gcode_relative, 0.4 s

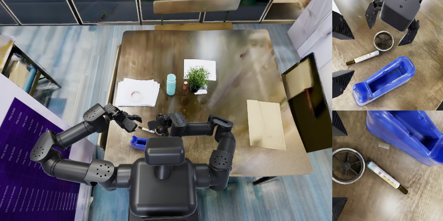R 369 16 61, 10 22 -97, 94 29 17, 107. L 337 162 199, 15 -36 -92, -68 64 -36, 59. Camera -106 0 1255, 46 -2 -89, -3 -100 1

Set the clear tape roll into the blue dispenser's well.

T1 G91 G1 X3.9 Y1.6 Z-31.1 A-2.7 B-1.4 C-0.5 S98.4
T2 G91 G1 X0.0 Y0.0 Z0.0 A0.0 B0.0 C0.0 S59.8
